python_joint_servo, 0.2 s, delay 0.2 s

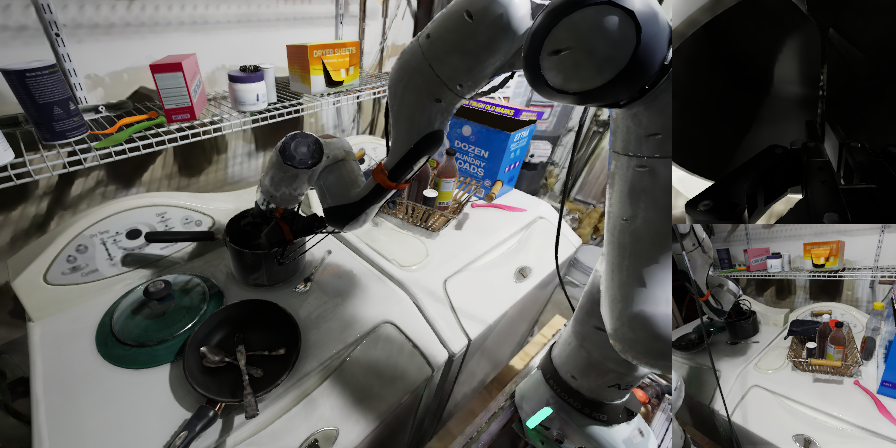R joints 19 19 3 -118 -67 165 84, 640 272 80, 60 0 -80, 0 100 0, 12. Camera 13 526 557, 64 -50 -58, -60 -80 3
arm.servo_j([0.323, 0.334, 0.054, -2.062, -1.173, 2.878, 1.464])
arm.gripper.move(0.012)

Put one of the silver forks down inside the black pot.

arm.servo_j([0.322, 0.328, 0.055, -2.068, -1.170, 2.878, 1.461])
arm.gripper.move(0.026)
